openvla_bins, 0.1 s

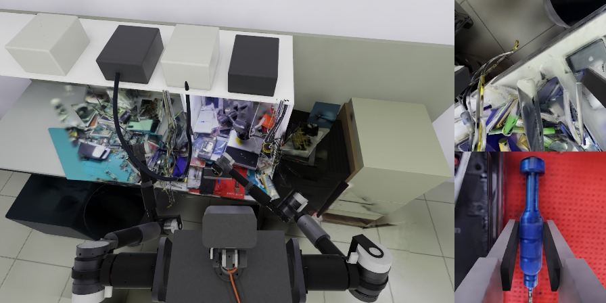R -43 143 1360, 1 22 98, 100 6 -3, 16. L -413 157 1282, -1 55 83, -74 -56 37, 82. Camera 1244, 0 -53 -84

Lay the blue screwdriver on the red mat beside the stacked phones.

128 128 128 128 128 128 2 128 128 128 128 128 128 255
